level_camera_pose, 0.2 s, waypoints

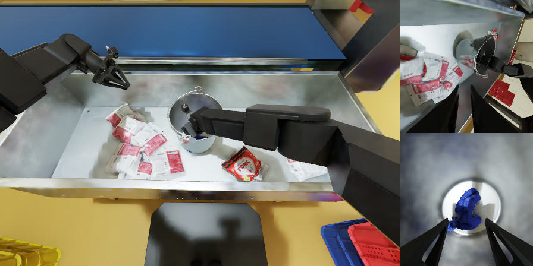R -26 610 357, -16 96 21, 79 0 62, 71. L -274 392 427, 68 71 -15, 70 -70 -13, 20. Base. Camera 682, -1 87 50, 100 1 0
R494653339484596521579500562071 L431598357568571485570430487020 B500500500

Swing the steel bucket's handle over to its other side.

R493642341483596522578500562072
